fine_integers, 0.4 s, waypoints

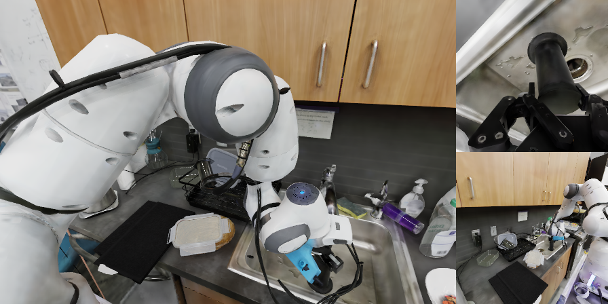R 460 -410 174, 28 -25 -93, 66 75 0, 59. Camera -61 -336 808, 81 36 -46, 38 -93 -6
46032,-41019,17426,9869,25914,-1885,5857

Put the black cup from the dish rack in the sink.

45616,-41939,13102,9926,25973,-1980,1889
